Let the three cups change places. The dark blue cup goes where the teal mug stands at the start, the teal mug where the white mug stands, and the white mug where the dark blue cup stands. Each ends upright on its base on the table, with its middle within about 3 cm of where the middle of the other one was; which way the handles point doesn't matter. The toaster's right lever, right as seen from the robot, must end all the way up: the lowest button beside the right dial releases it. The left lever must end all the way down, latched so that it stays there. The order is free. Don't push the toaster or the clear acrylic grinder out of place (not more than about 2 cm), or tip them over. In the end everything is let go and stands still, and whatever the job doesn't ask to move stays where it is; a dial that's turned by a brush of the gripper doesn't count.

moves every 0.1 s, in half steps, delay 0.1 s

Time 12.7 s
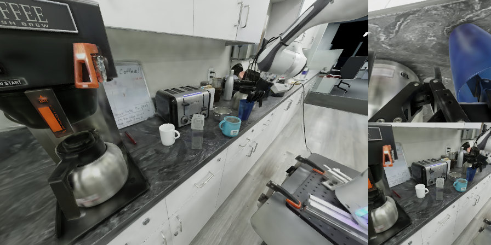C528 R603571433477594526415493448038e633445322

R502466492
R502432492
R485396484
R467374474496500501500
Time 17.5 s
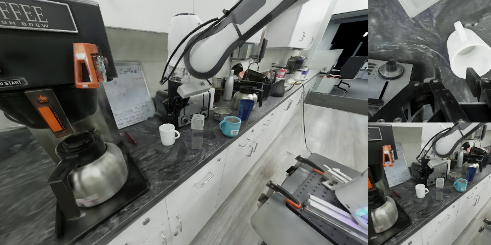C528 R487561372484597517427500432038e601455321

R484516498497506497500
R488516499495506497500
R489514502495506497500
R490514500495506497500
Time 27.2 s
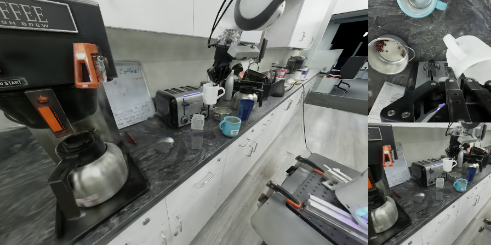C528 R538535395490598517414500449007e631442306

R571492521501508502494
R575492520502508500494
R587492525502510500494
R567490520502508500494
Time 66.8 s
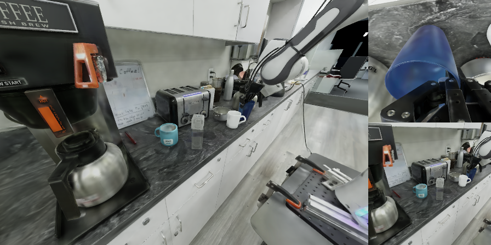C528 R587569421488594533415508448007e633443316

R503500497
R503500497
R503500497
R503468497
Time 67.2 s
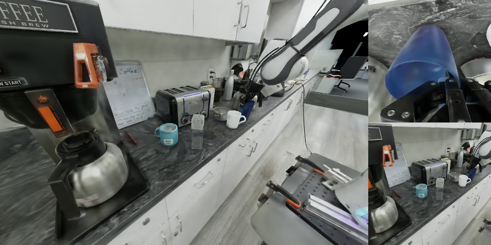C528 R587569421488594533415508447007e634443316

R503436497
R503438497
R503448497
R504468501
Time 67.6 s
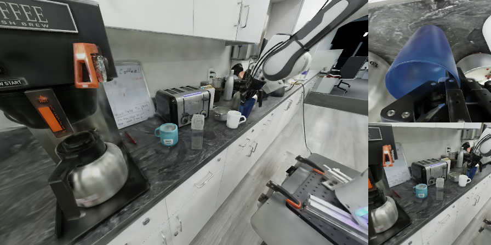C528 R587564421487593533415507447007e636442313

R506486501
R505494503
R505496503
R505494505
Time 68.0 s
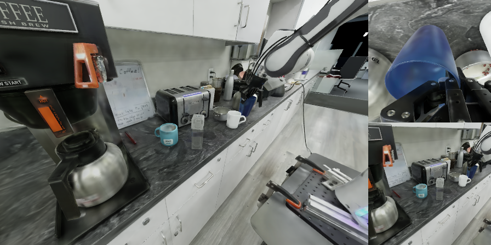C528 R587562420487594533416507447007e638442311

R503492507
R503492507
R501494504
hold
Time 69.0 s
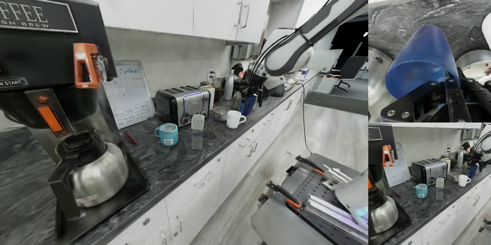C528 R587561421488594533415508448007e639442310

R470394454
R463368440
R446372423
R430388413
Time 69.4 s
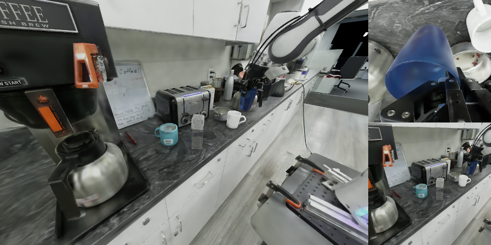C528 R582547415489594532415508448007e643441302

R421430416
R417466425
R415494435
R436506456
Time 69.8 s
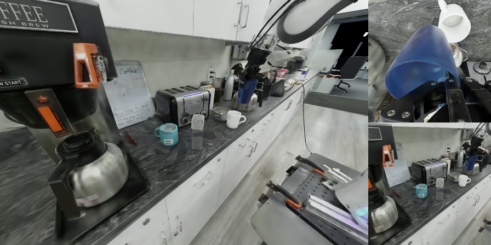C528 R571535403488594533415508448007e648441292

R434510458
R430512457
R417512451
R427512460
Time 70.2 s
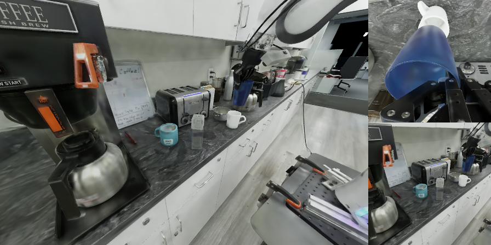C528 R563535396488593534415508448007e647441291

R425514460
R421516459
R413518453
R427516462
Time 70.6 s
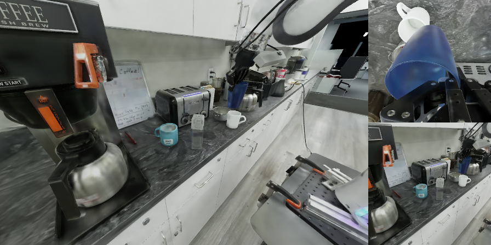C528 R553535389488593534415508448007e645441291

R435536464
R442556466
R441572461
R460588470
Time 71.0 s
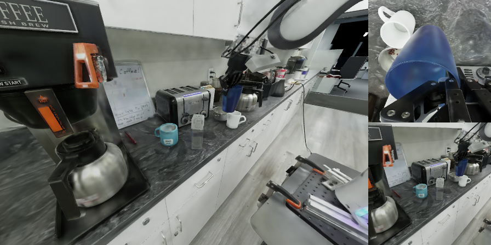C528 R546539383489594534415509448007e642441293

R482600481
R502606492
R507586497
R512576501
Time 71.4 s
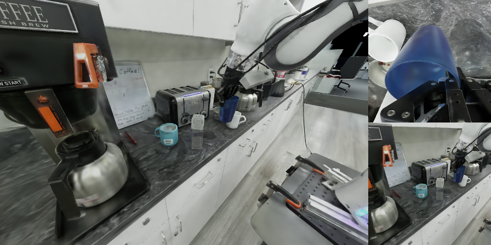C528 R544551380490594533415509448007e637441297

R512564501
R514558501
R512552501
R508546500
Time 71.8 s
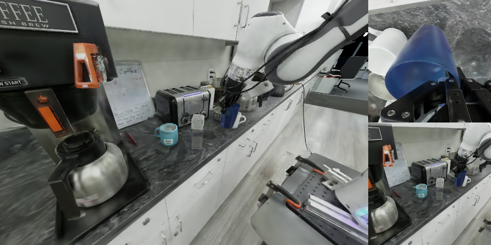C528 R547560381490594533415509448007e635441300

R504540499
R500536498
R497534497
R494532499
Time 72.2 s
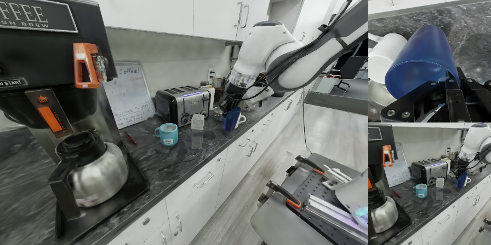C528 R549564381490594533415510448007e633441301

R494532499
R495532497
R493526496
R493522494499498506494
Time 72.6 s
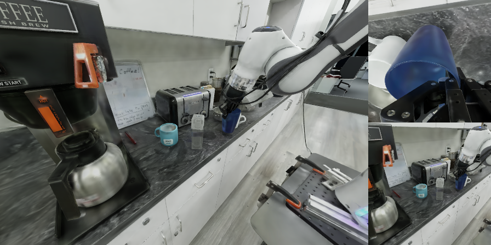C528 R549567382490594533415510448007e632441303

R491516496499498506494
R491514494
R491512494
R493512494
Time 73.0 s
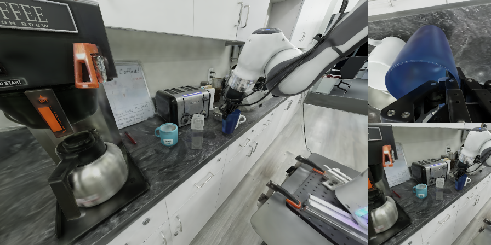C528 R549567382490594533415509448007e632442304

R495512495
R497508497
R498504500
hold
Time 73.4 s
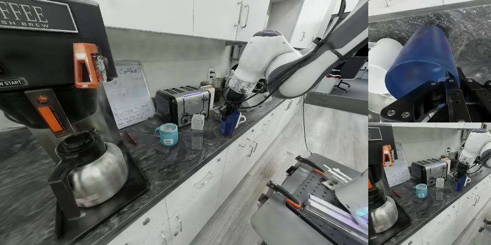C528 R548569381488594533415507448007e631442304

hold
hold
R500500500500500500532
R500500500500500500532
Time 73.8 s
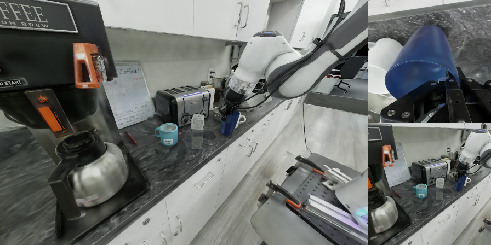C528 R548569381488594533415507448008e631442304

R500500500500500500529
R500500500500500500519
R500500500500500500510
hold
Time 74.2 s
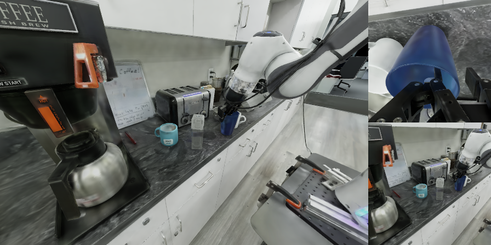C528 R548569381488594533415507447038e631442304

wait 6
R500472500
R500442500
R506408491
R515382479
R532378452
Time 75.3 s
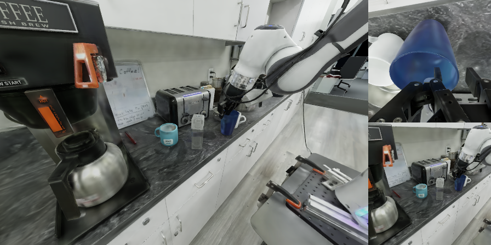C528 R548563382487593533414506449038e634441301

R545382431
R549402425499496498540
R550422428497496497540
R540454446497496497540
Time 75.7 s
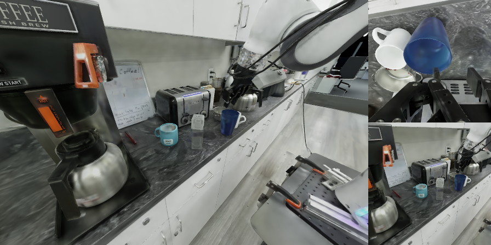C528 R551547376488593534414507449046e645441289

R529476464496496499537
R518494476494496499528
R513500480494496499518
R508502483494496499509
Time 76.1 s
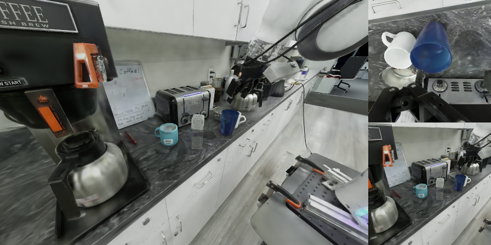C528 R554543372488593535414508450084e651443283

R508500483494494499500
R508498485496496499500
R505496489
R503496495
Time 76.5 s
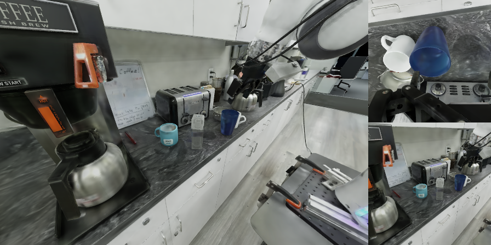C528 R555543371488594533415507448088e652443283

hold
hold
hold
hold
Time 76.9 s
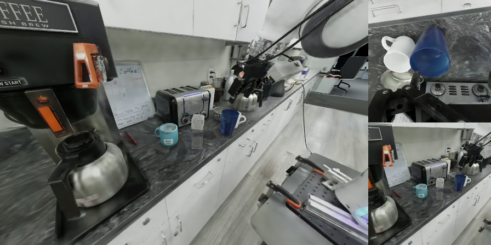C528 R555542370487594533415507448089e653443282

hold
hold
hold
hold
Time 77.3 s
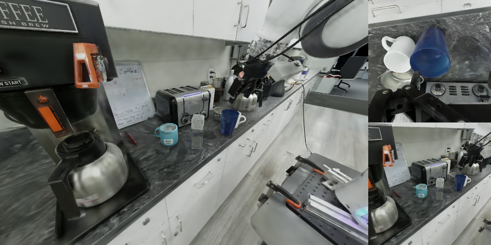C528 R555543370487594533415507448089e653443282

hold
hold
hold
hold
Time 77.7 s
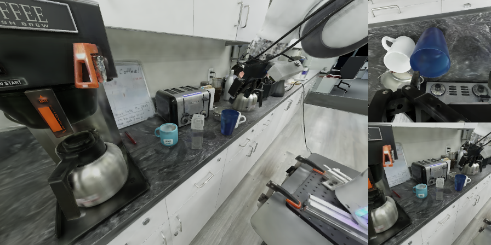C528 R555543370487594533415507448089e653443282

hold
hold
hold
hold
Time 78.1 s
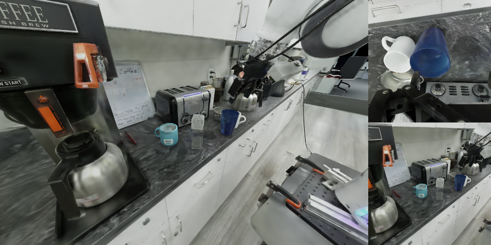C528 R555543370487594533415507448089e653443282

done
